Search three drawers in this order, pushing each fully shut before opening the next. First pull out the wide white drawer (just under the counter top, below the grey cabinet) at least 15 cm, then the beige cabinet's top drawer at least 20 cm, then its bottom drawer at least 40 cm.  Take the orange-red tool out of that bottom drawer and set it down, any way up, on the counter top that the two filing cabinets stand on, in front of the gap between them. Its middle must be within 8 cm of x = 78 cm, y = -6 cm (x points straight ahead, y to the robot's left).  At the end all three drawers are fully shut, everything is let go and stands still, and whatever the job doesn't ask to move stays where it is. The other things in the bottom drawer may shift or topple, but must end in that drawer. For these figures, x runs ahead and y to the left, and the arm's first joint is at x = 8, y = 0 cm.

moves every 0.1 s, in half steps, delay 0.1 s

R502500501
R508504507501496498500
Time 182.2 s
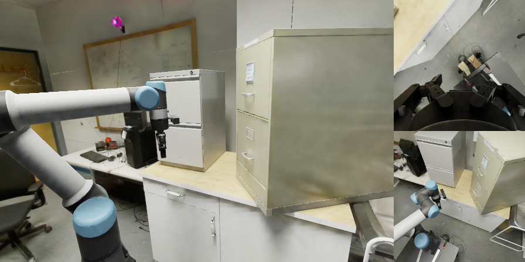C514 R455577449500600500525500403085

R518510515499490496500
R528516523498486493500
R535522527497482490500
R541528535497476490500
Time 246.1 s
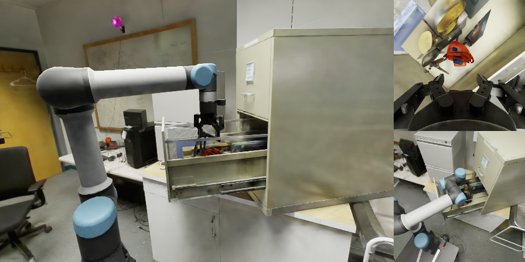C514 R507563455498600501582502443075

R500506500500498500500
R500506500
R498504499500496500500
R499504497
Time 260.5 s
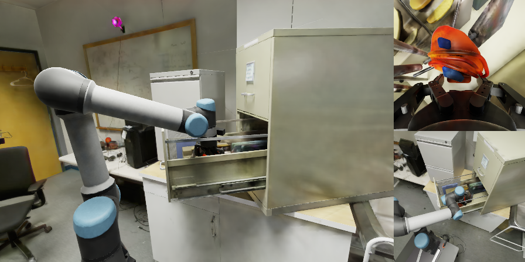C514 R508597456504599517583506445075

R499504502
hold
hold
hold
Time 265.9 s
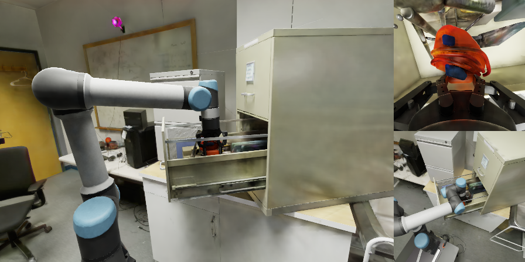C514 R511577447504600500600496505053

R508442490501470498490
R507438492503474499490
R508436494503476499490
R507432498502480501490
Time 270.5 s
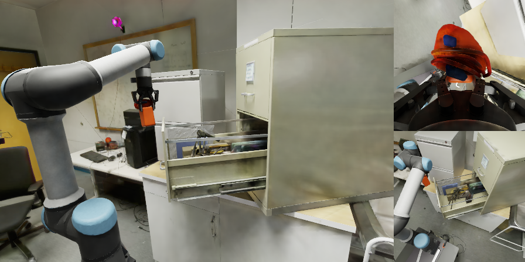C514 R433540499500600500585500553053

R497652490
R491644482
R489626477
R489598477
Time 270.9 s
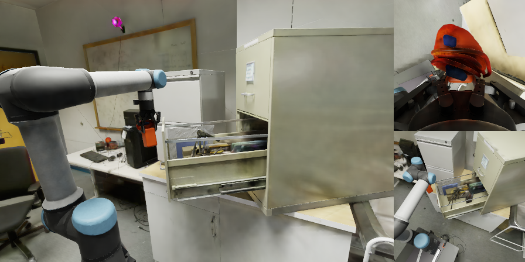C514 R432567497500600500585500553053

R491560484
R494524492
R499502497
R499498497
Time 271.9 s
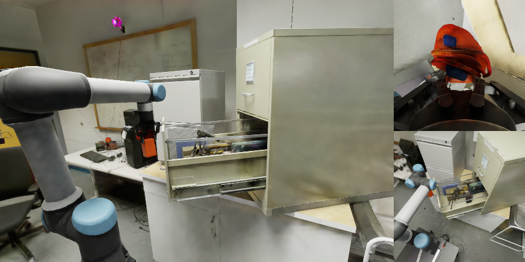C514 R431574495500600500585500553053

hold
R512500502
R523500502
R525500502
R516500503
R511500504
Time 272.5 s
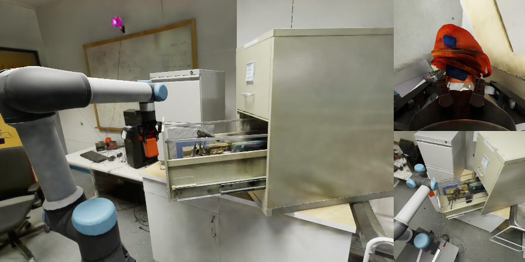C514 R434574495500600500585500553053

R511500504
R511500504
R513502505
R517502506
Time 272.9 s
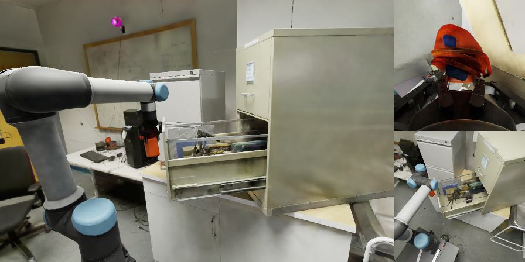C514 R435574495500600500585500553053

R520500505
R527500507
R533500508
R540500508
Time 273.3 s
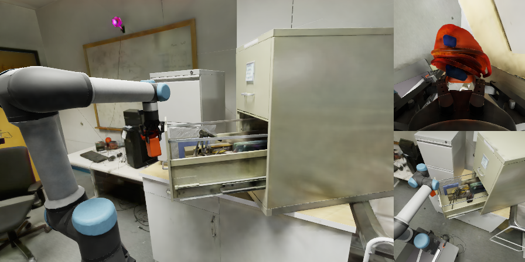C514 R439574496499600500585500553053

R540500508
R540500508
R540500508
R540500508
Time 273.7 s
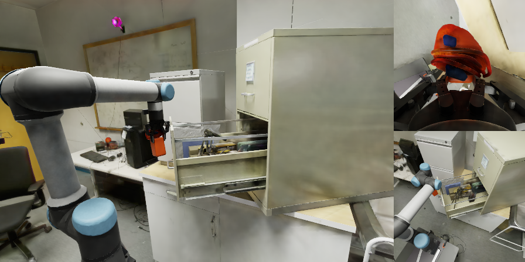C514 R445574496499600500585500553053

R533500508
R533500508
R536500506
R540502508
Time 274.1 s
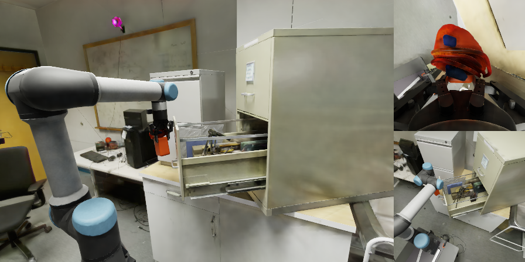C514 R450574497499600500585500553053

R540502508
R540500508
R542500506
R540500506
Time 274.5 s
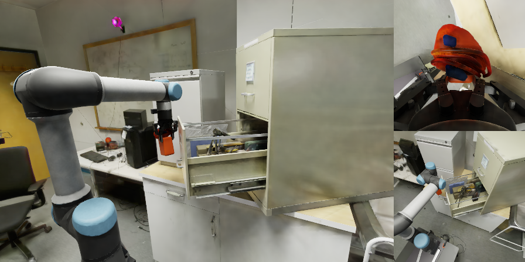C514 R456574498499600500585500553053

R536500506
R534500506
R538500507
R540500508
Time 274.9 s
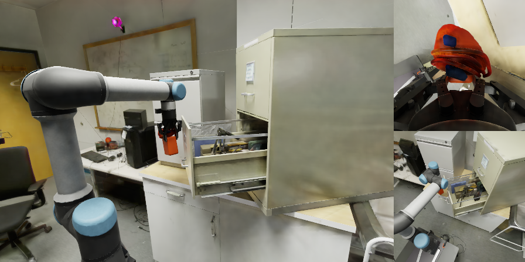C514 R461574499499600500585500553053

R540500508
R540500508
R540500506
R540500506
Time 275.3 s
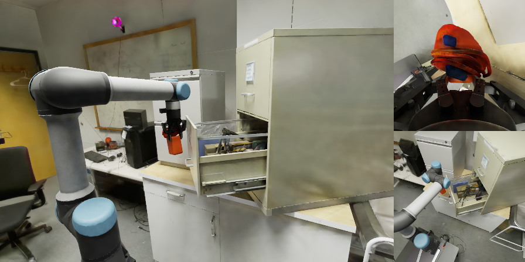C514 R467574499499600500585500553053

R534500506
R536500506
R536500506
R540502506
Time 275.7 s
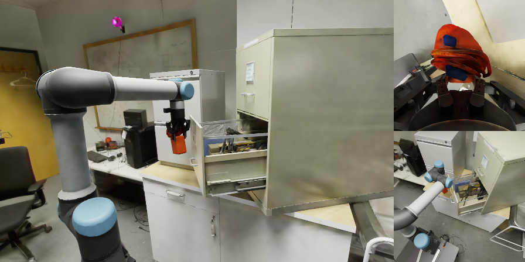C514 R472574500499600500585500553053

R540502506
R540500506
R540500506
R540500506
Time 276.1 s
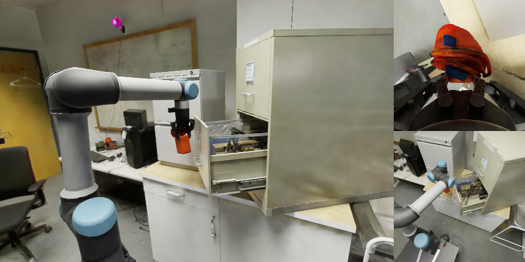C514 R478574501499600500585500553053

R536502506
R534502506
R536500506
R540500506
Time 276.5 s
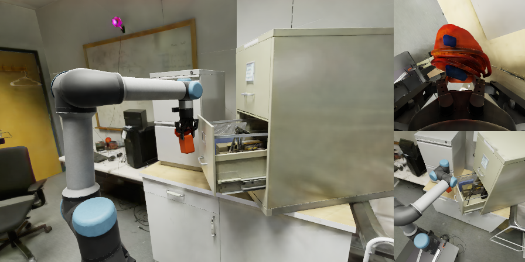C514 R483574502499600500585500553053

R540500506
R540502506
R540502506
R540500506
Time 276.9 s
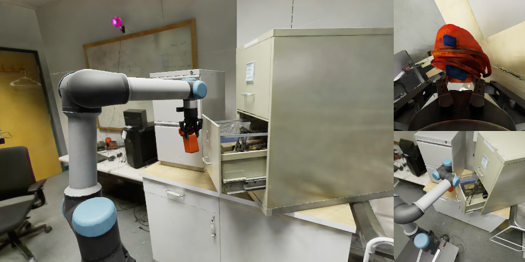C514 R489574502499600500585500553053

R535500504
R535502504
R537502504
R540502506
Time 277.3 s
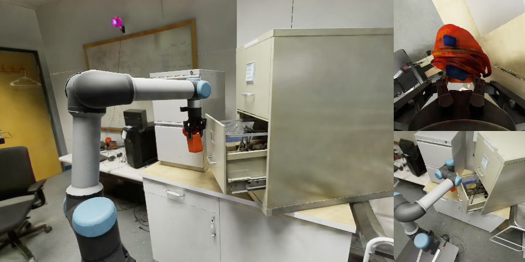C514 R495574503499600500585500553053

R540502506
R540502506
R540502506
R540502506
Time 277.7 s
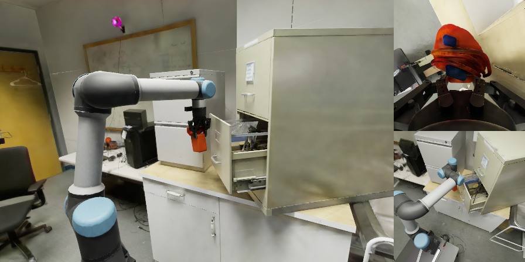C514 R501574504499600500585500553053

R535502504
R535502504
R535502504
R540502506
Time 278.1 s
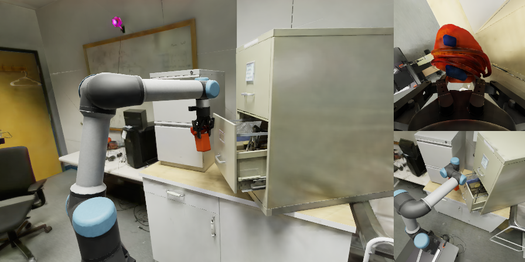C514 R506574505499600500585500553053

R540502506
R541502504
R539502503
R541502504
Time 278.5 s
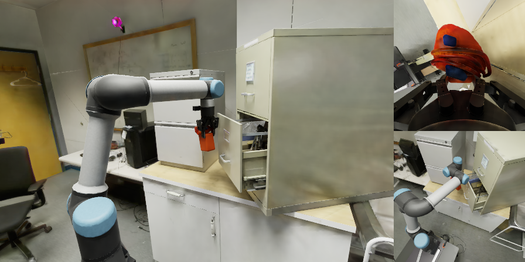C514 R512574505499600500585500553053

R535502504
R537502504
R535502504
R541502504
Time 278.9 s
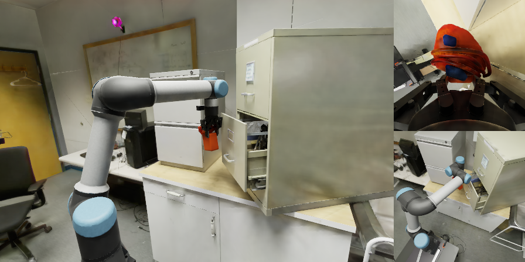C514 R517574506499600500585500553053

R539502503
R541502504
R541502504
R541502504
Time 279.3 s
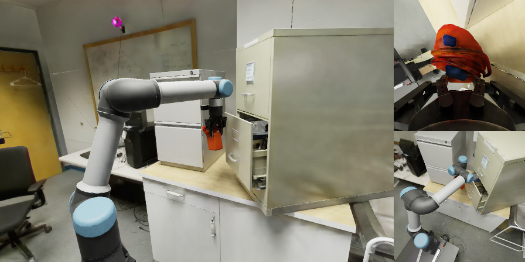C514 R523574507499600500585500553053

R535502504
R535502504
R537502504
R541502504
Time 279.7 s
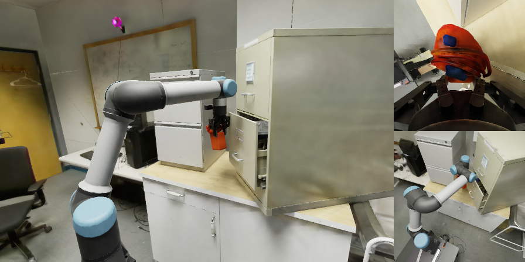C514 R529574508499600500585500553053

R541502504
R539502503
R539502503
R539502503
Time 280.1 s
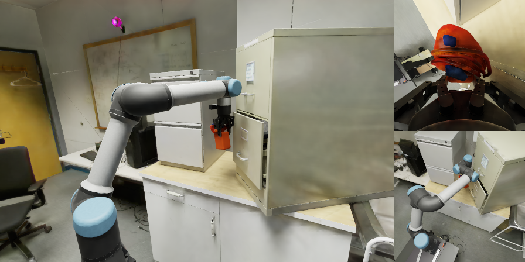C514 R534574508499600500585500553053

R537504503
R531504502
R525502502
R521502501
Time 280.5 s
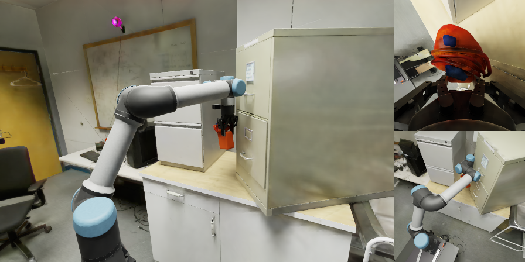C514 R539574509499600500585500553053

R517504500
R513504500
R513504500
R511504500
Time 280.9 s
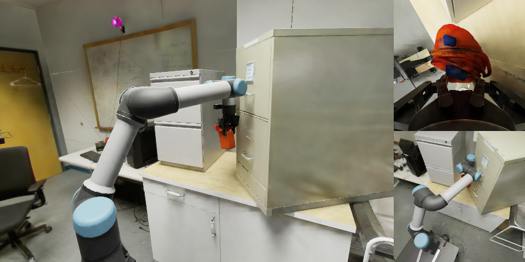C514 R540574509499600500585500553053

R511504500
R509504499
R509504499
R480486495
R454470492
